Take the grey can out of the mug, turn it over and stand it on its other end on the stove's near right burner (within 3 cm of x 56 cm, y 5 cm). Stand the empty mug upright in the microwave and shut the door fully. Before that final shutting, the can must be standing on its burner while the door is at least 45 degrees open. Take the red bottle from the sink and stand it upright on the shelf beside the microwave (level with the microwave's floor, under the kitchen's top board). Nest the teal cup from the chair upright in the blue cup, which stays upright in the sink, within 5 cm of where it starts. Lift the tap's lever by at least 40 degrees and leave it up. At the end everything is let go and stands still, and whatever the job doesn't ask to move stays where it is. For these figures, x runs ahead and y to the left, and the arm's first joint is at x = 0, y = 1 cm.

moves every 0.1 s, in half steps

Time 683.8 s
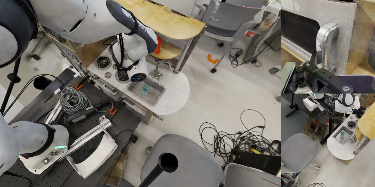C568 R491642401491524597600500509088e436532298

R511504504495502502500
R511504504
R510502502
R510502502
R504486480
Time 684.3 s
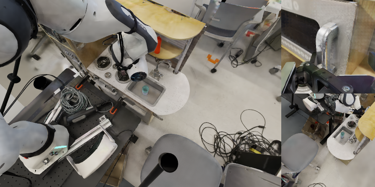C568 R491642402491525596600501509088e436532298

R497470458
R489454435
R482438414
R481442422
R475452439
R468468460
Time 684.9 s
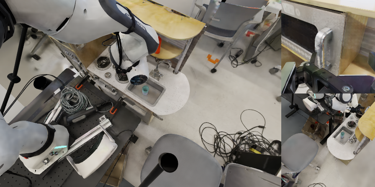C568 R493637394493526596600499507088e433527293

R463482473
R468488477
R469488479
R474486483
R482486486
